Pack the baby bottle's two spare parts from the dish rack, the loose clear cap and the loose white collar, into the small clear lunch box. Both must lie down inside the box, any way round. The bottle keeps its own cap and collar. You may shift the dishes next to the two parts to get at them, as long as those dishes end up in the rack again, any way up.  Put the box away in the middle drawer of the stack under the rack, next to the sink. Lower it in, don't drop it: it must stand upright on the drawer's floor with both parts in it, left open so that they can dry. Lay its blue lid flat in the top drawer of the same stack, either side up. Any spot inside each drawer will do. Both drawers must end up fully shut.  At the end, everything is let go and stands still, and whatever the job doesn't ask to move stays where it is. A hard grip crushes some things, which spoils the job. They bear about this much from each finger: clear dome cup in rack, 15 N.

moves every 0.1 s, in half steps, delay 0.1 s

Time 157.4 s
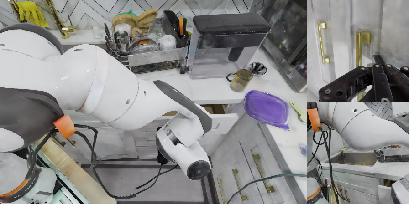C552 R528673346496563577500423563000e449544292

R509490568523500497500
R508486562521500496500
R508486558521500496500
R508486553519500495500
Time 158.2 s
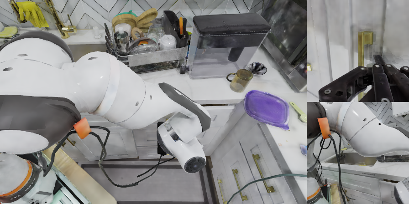C552 R528674355496557582500418557000e452547293

R509484544512500495500
R508484542510502494500
R508484537509502496500
R509484533509502496500
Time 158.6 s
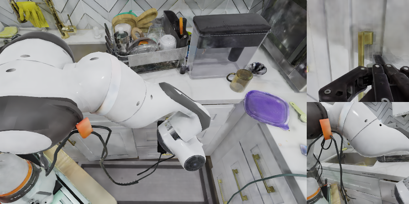C552 R528674357495556583500417556000e452548293

R509484528509502496500
R509486528509502496500
R509486528509502496500
R508486526507502495500
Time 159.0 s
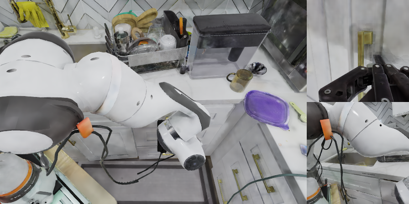C552 R529673358496555583500417555000e453548293

R507488520506500497500
R505490512
R505490512
R504490514
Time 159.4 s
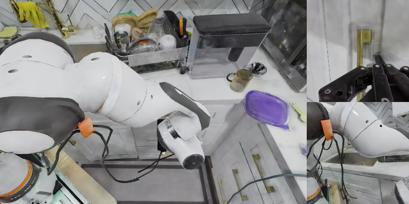C552 R529673359497554584499416554000e453548293

R504490514
R504490514
R504490514
R504490514
R504490514
R504490514
R504490514
R504476486
R503464460
R501452431501500498500
R496456428
R483446402481500501500
R466438380467498501500
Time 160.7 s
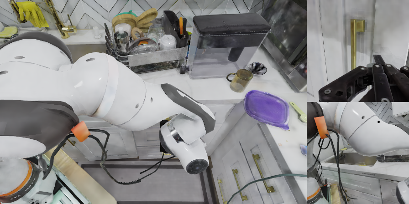C552 R533667354499553585498415552000e450545291

R452424368451496504540
R449412361442500503540
R453432394451502504540
R455458430466504503540
